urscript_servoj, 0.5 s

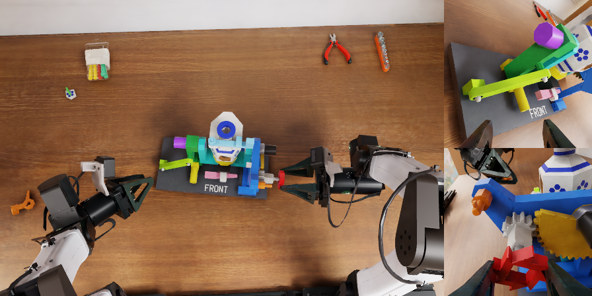R joints -8 102 45 -50 -80 -99, 257 -120 125, 11 98 -17, 98 -13 -14, 38. L joints 21 77 19 9 65 3, 274 194 101, 58 -74 -33, -40 -61 68, 38. Camera 33 35 906, 36 -2 -93, -4 -100 1
servoj([-0.1477, 1.7789, 0.7935, -0.8648, -1.3907, -1.7212]) # right
rq_move(152) # right
servoj([0.3719, 1.3523, 0.3248, 0.1561, 1.1266, 0.0470]) # left
rq_move(152) # left

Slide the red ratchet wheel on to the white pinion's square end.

servoj([-0.1038, 1.7151, 0.7280, -0.6388, -1.4021, -1.4433]) # right
rq_move(189) # right
rq_move(151) # left
